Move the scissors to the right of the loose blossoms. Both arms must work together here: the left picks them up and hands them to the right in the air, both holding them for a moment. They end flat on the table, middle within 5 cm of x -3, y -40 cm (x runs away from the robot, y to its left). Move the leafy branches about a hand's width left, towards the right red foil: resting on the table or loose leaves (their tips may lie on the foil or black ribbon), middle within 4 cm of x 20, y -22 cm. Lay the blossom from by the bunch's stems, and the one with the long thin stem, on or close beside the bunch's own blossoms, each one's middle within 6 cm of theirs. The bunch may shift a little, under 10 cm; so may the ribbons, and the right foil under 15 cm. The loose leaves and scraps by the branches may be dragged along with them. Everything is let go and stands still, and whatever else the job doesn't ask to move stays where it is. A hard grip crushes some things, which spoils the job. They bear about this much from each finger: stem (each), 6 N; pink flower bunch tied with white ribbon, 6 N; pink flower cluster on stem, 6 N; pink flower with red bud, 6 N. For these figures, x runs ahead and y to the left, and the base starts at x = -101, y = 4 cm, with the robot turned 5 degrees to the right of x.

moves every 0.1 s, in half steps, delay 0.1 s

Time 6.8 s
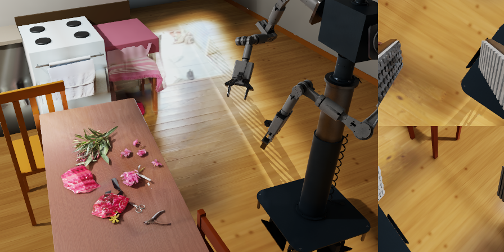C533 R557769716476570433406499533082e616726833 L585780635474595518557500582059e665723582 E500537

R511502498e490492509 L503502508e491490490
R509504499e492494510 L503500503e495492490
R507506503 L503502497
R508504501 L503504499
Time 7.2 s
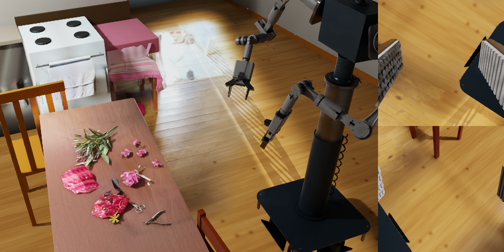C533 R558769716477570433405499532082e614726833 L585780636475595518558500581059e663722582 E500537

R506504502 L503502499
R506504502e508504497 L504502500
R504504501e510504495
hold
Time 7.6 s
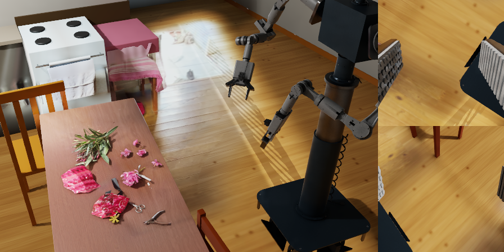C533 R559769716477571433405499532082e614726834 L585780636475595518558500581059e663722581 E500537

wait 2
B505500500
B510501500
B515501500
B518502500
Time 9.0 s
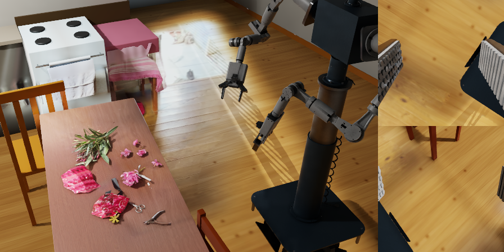C533 R548769711477571433405500532082e604726829 L574780631475595518558500581059e653722576 E500537

B517502500
B518502500
B518503500
B518503500
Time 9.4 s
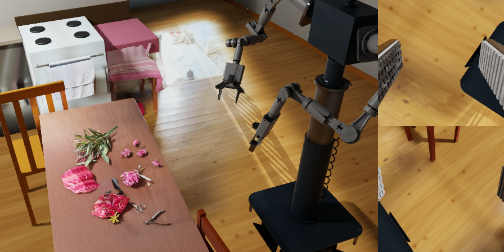C533 R544769709477571433405500532082e600726826 L570780629475595518558500581059e649722574 E500537

B518503500
B518502500
B518502500
B518502500
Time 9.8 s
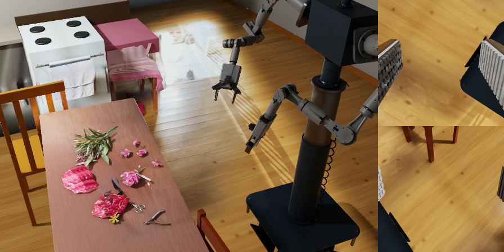C533 R539769706477571433405500532082e595726824 L566780627475595518558500581059e644722572 E500537

B518502500
B518502500
B518502500
B517502500
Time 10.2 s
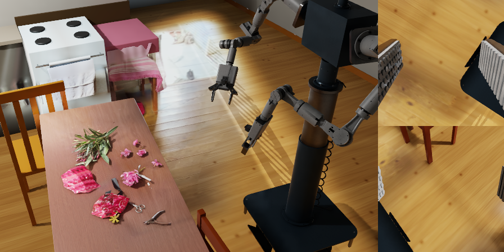C533 R535769704477571433405500532082e591726822 L561780625475595518558500581059e640722570 E500537

B517502500
B517502500
B518502500
B518502500
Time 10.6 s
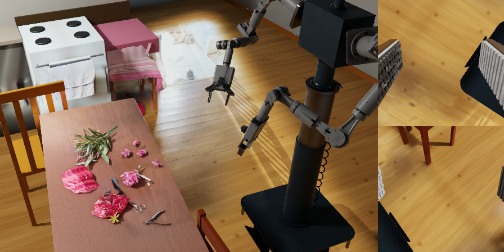C533 R530769702477571433405500532082e586726820 L557780622475595518558500581059e635722568 E500537

B518502500
B518502500
B518502500
B518503500
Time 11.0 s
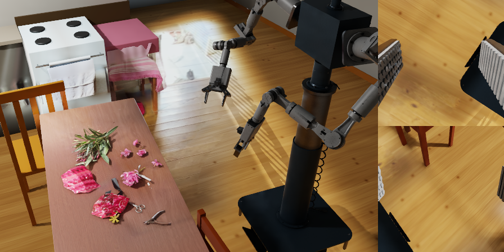C533 R526769700477571433405500532082e582726818 L552780620475595518558500581059e631722566 E500537

B518503500
B518503500
B518502500
B518502500
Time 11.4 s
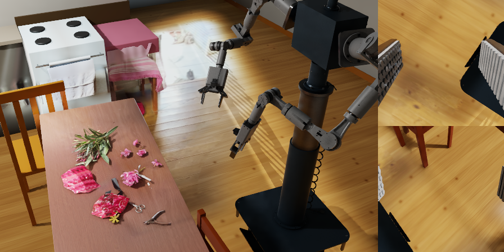C533 R521769698477571433405500532082e577726815 L548780618475595518558500581059e626722563 E500537

B517502500
B517502500
B517502500
B518502500
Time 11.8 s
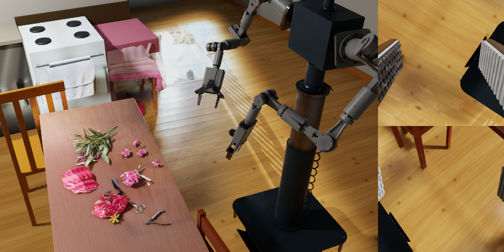C533 R517769696477571433405500532082e573726813 L544780616475595518558500581059e622722561 E500537

B518502500
B518502500
B518502500
B518502500
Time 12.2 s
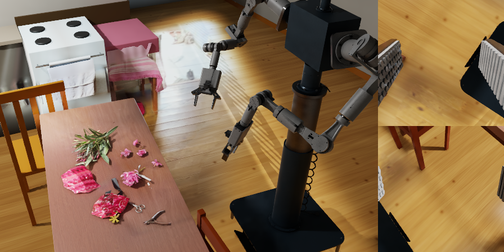C533 R513769693477571433405500532082e569726811 L539780614475595518558500581059e617722559 E500537

B518502500
B518502500
B518502500
B518502500
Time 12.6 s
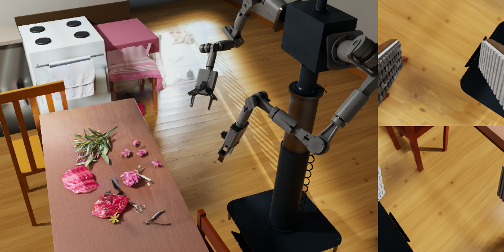C533 R508769691477571433405500532082e564726809 L535780612475595518558500581059e613722557 E500537

B518502500
B518503500
B517503500
B517503500
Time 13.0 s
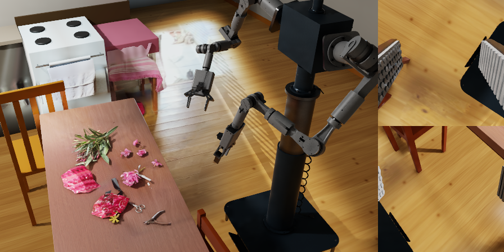C533 R504769689477571433405500532082e560726807 L530780609475595518558500581059e609722555 E500537

B517502500
B518502500
B518502500
B518502500
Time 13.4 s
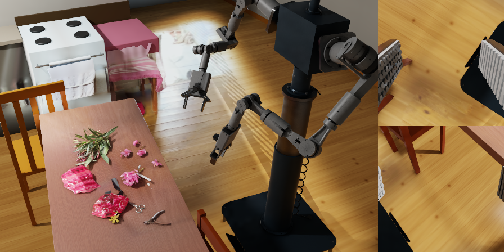C533 R499769687477571433405500532082e555726804 L526780607475595518558500581059e604722552 E500537

B518502500
B518502500
B518502500
B518502500
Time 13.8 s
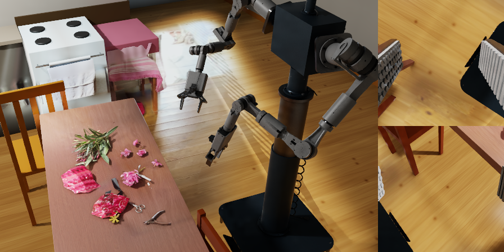C533 R495769685477571433405500532082e551726802 L521780605475595518558500581060e600722550 E500537

B518502500
B518502500
B517502500
B517502500
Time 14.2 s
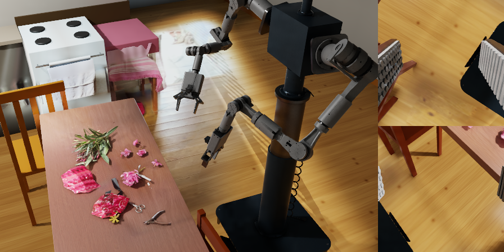C533 R490769682477571433405500532082e546726800 L517780603475595518558500581060e595722548 E500537

B517502500
B518503500
B518503500
B518503500
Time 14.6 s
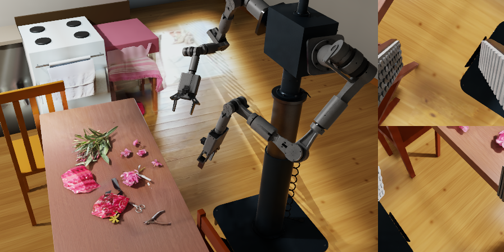C533 R486769680477571433405500532082e542726798 L512780601475595518558500581060e591722546 E500537

B518502500
B518502500
B518502500
B518502500
